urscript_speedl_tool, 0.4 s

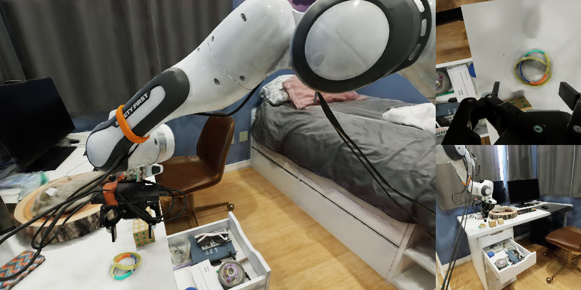R -240 453 426, -3 96 -26, -98 -8 -17, 88. Camera 524, -1 39 92, 100 2 0

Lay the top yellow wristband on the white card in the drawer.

speedl(in_tool([0.004, 0.002, 0.014, 0.00, 0.03, 0.01]), a=5)
rq_move(0)
